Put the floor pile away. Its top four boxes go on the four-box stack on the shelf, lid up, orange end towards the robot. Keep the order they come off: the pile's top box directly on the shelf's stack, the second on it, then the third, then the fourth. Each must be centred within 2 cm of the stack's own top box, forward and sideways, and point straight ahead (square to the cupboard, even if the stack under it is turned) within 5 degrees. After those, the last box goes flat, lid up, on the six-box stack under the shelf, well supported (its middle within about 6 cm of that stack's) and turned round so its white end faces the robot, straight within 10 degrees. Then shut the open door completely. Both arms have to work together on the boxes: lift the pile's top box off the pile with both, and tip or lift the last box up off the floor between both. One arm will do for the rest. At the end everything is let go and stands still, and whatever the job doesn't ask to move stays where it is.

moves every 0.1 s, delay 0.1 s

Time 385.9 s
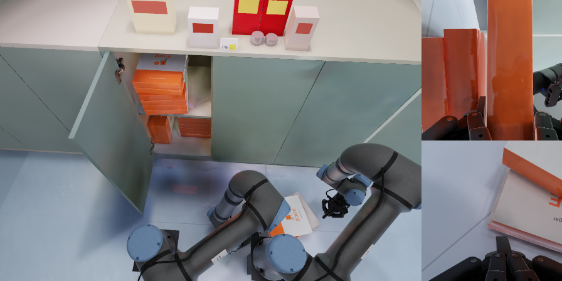C558 R656841333465586464428500570000 L588837329589504545503400502041

L500482500502500497490
L501487501
L501494501
hold
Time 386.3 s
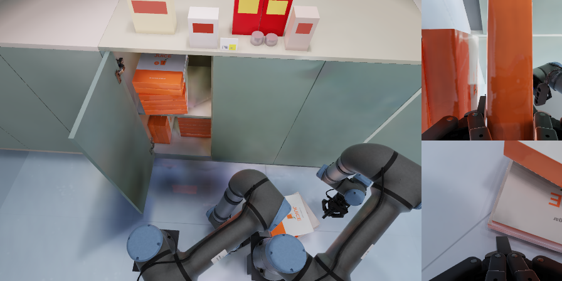C558 R656841333465586464428500570000 L588833329589500545500400500041

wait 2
L500496503
L498487510499497501490
L494474520498494501490
L489460529497489502490
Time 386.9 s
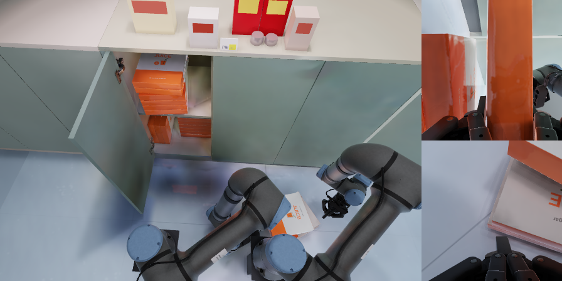C558 R656841333465586464428500570000 L587830332589501546501400501041

L482449535497487502490
L474439537496484503490
L463433537496482503490
L452430533496480503490
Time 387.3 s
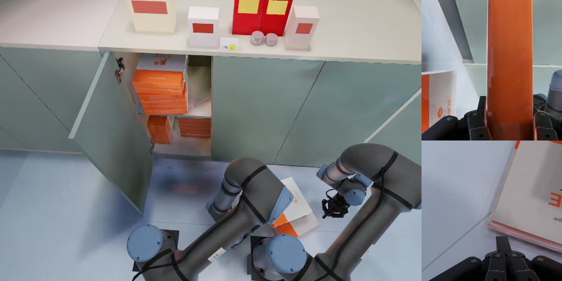C558 R656841333465586464428500570000 L580810344579506561503400505041

L442430528497480503490
L433431520496480503490
L426436512497479503490
L422442504497479503490
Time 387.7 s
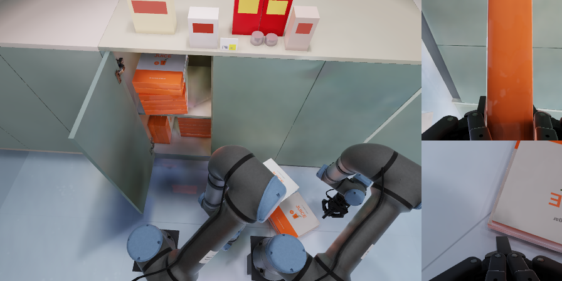C558 R656841333465586464428500570000 L559785355560512579506401511041

L422450497498481504490
L425457492497483503490
L431466488498485503490
L442475487499487502490
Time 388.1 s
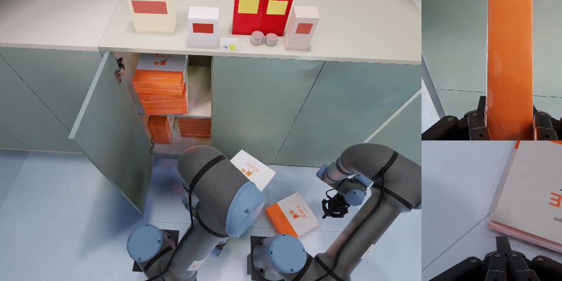C558 R656841333465586464428500570000 L530767355539517590507401516041

L455483488499490502490
L473490492499494501490
L488496497
L497500499
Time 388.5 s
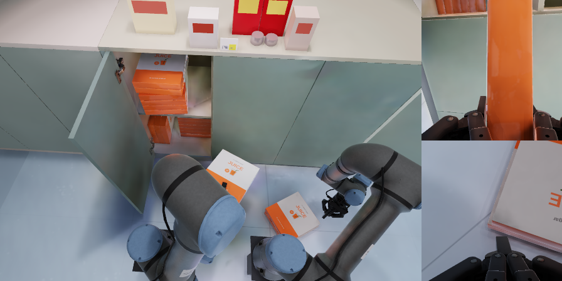C558 R656841333465586464428500570000 L515761351528519594507402518041

hold
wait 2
L498496503501499500490
L493483513503496498490
L485463527507492495490
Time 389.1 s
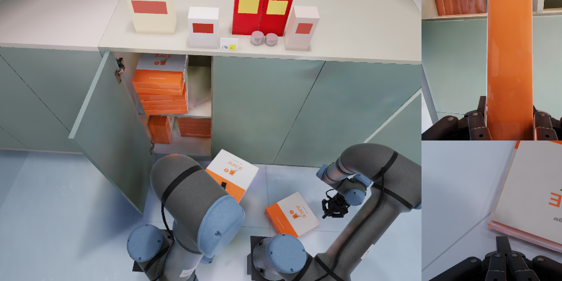C558 R656841333465586464428500570000 L515760352527518594506402517041

L475443539511487493490
L464429544514484492490
L452418543516481491490
L442413537518480491490
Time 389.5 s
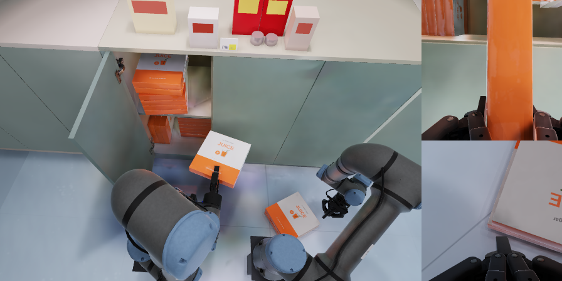C558 R656841333465586464428500570000 L505739366512503599495400504041

L436410528519479492490
L433414517519480494490
L436422507517481495490
L444435498515484496490
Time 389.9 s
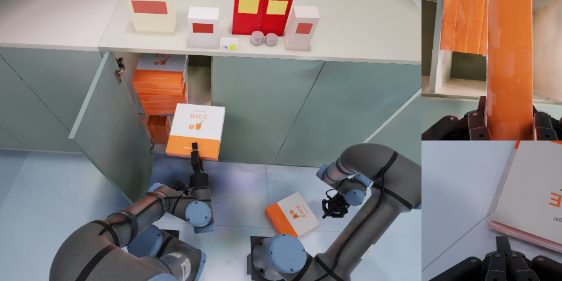C558 R656841333465586464428500570000 L482707376486480597487403478041

L457451494511487497490
L473469494507492499490
L489487498503497500490
L498496500
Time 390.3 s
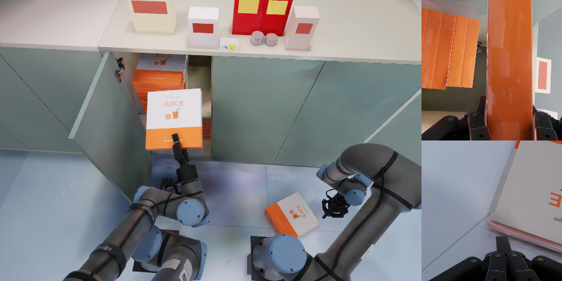C558 R656841333465586464428500570000 L467690375471469590488407464040

hold
hold
hold
L500497508499500501490
L500491528497500503490
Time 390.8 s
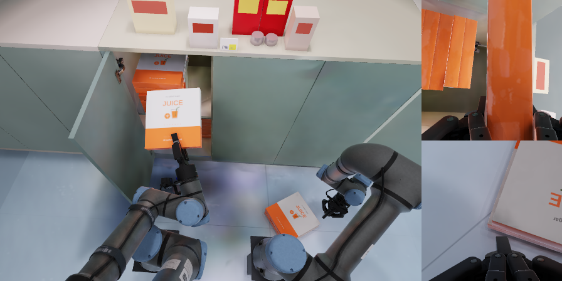C558 R656841333465586464428500570000 L467690375471468590488408464040

L497483557493501506490
L490479581489502508490
L478478596487502508490
L465481599485503506490
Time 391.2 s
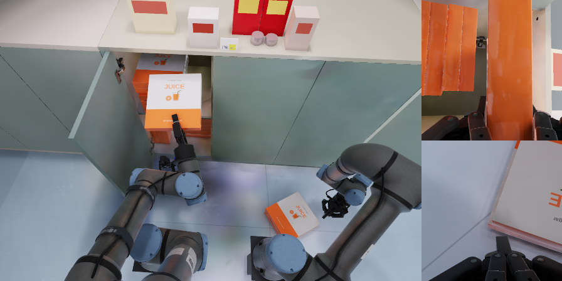C558 R656841333465586464428500570000 L466684397475475593495404473040

L453486594485503503490
L448491578486503501490
L452495559489502500490
L467497535493501499490
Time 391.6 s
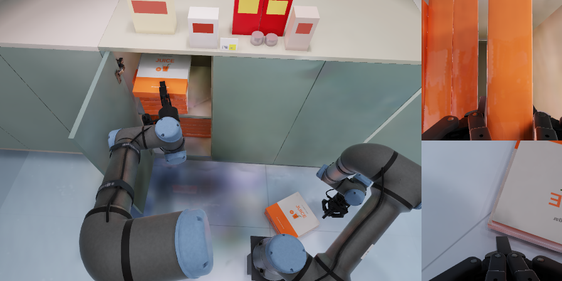C558 R656841333465586464428500570000 L451679430479491597499400491040

L485498515
L496499504
L499499501
hold
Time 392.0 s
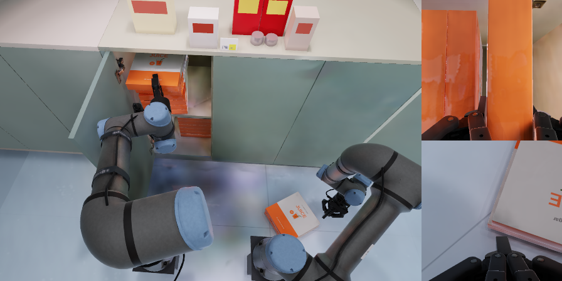C558 R656841333465586464428500570000 L445679436480496598498400495040

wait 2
R501500500 L500505500
R502500500 L500510500499500501490
R501506500 L501511500
R499512499 L500508500
R498511499 L500505500
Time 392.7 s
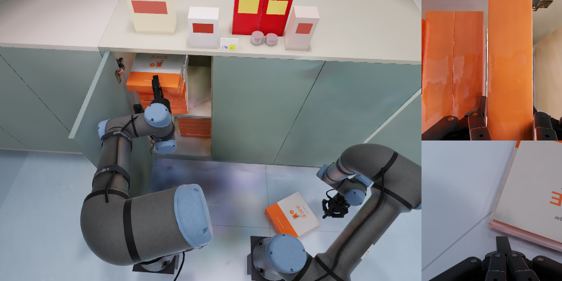C558 R657842333465586464428500570000 L445681437480496598499400496040

R498511499 L500503500499500500516
R498512500 L500501500499500500516
R497516499 L500501500499500500516
R496516500 L500501500500500500510
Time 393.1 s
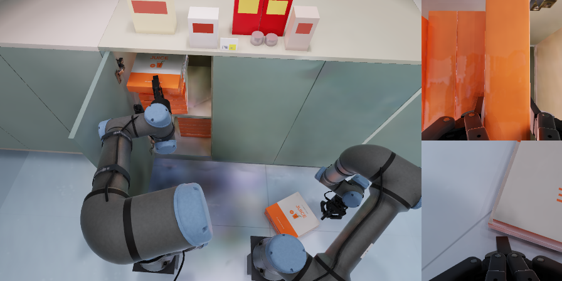C558 R656846332465586464428500570000 L445682437480497598499400497051

R497514500
R494509497 L499501494
R491503493 L498501488
R488500490 L496499483
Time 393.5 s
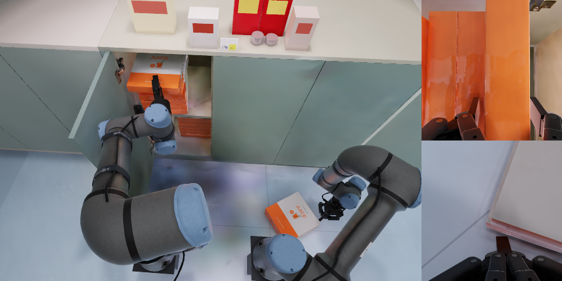C558 R654851331465586464428500570000 L445682436480497598499400497056

R489499491 L496499484
R490499492 L496499485
R490499492 L497500485
R490499492 L496500484
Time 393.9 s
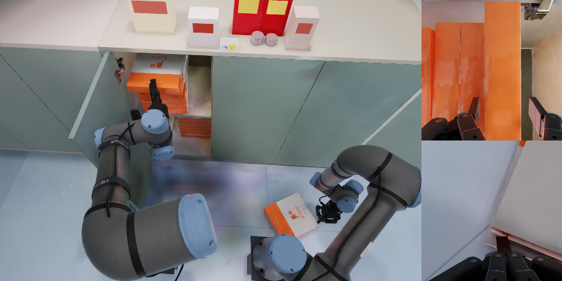C558 R650851328465586464428500570000 L443682430480497598499400497056

R489499492 L496500484
R489499491 L496499484
R490498492 L497499485
R490498492 L496494491
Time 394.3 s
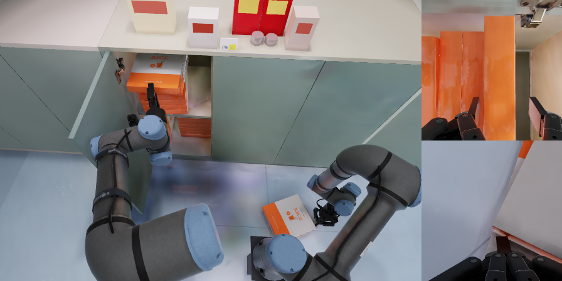C558 R646851324465586464428500570000 L442681424480497598499400497056

R488499493 L497489496
R487499492 L497484500
R487499492 L497483499
R491499494 L497487500
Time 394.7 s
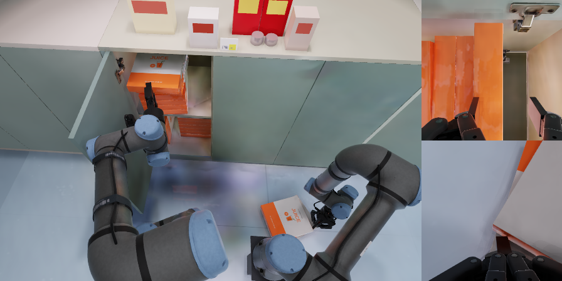C558 R642851321465586464428500570000 L441678423480497598499400497056

R491499495 L499493505
R490499494 L500498512
R487499492 L501499516
R491499494 L500499512
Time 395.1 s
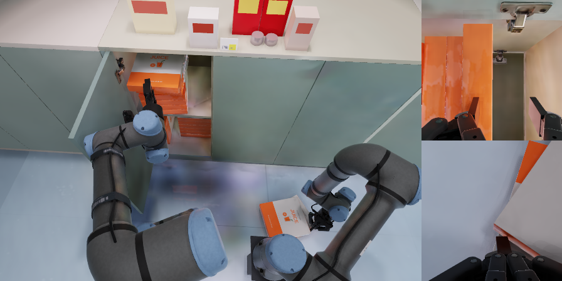C558 R638851318465586464428500570000 L440675425480497598499400497056

R498499503 L501499512
R505499511 L500500513
R507499514 L501499515
R504498515 L500499514
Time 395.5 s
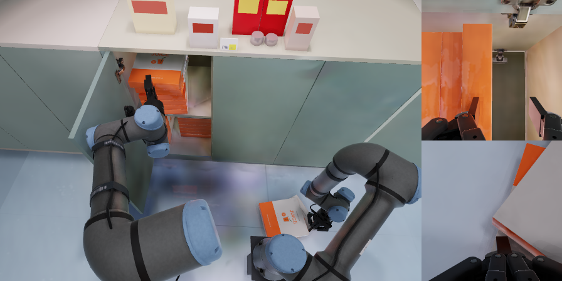C558 R637851319465586464428500570000 L441675430480497598499400497056

R501498516 L501499515
R499497518 L501500516
R499498516 L501499515
R499498515 L500499510
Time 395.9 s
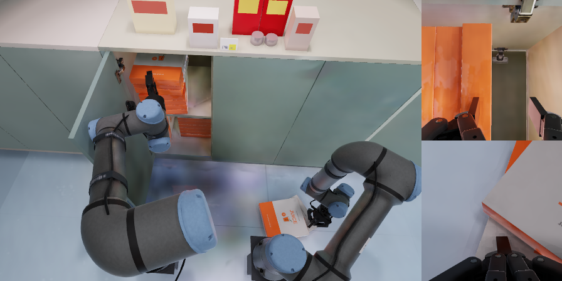C558 R638851324465586464428500570000 L441675435480497598499400497056

R500498514 L500499506
R499498511 L500500503
R500498511
R500498511
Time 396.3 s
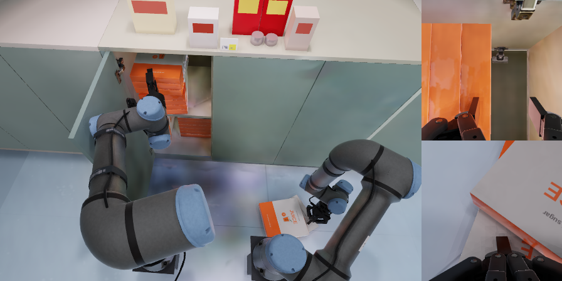C558 R637850328465586464428500570000 L441675438480497598499400497056

R500498511
R500498508
R500498508 L501498498500500500514
R500498508 L500497496500500500514
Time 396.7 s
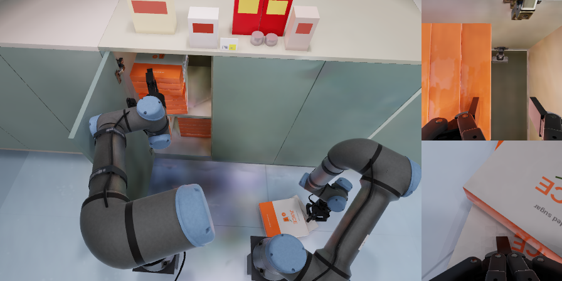C558 R637850331465586464428500570000 L441675438480497598499400497056

R500498509 L500496495500500500513
R500498507 L500497496
R500498507 L500497496
R500499506 L500497496
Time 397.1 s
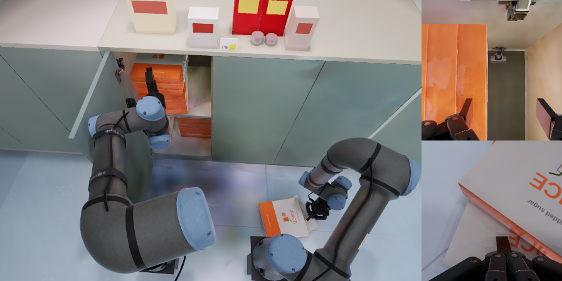C558 R637850333465586464428500570000 L441673436480497598499400497070

R500499507 L499498496
R500499506 L500498497
R499499505 L499499497
R500499505 L500498497
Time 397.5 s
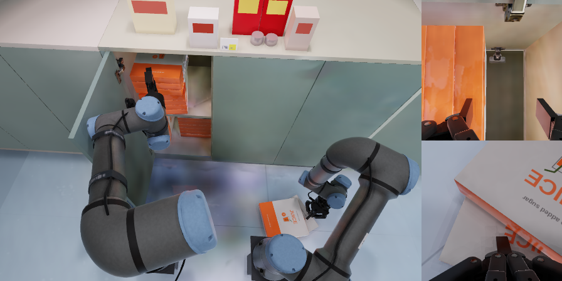C558 R637850334465586464428500570000 L441672435480497598499400497070

R500499505 L500498497
R500499504 L500499497
R500499504 L500499497
R500498504 L499499497
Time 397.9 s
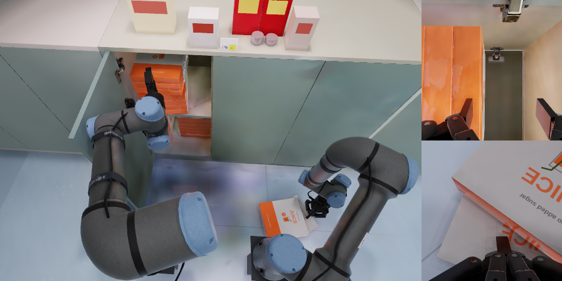C558 R637850335465586464428500570000 L441671435480497598499400497070

R500498505 L500499497
R500499505 L499499497
R500499505 L500499497
R500499505 L500499497
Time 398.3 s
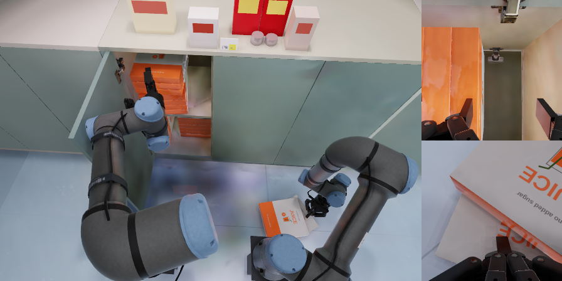C558 R637849336465586464428500570000 L441671434480497598499400497070

R499499504 L500499498
R500499503
hold
hold
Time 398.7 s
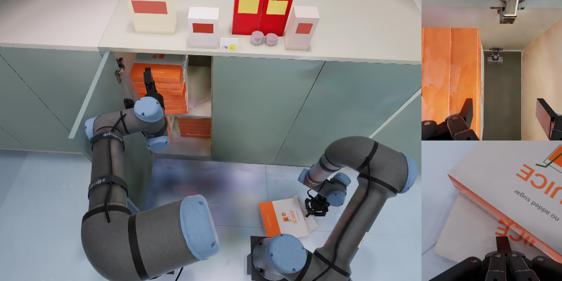C558 R637849337465586464428500570000 L441670433480497598499400497070

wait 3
L516527502495504498500
L559593499483514495500
L556587499484513495500
L588630479475519494500
L611658447468524493500
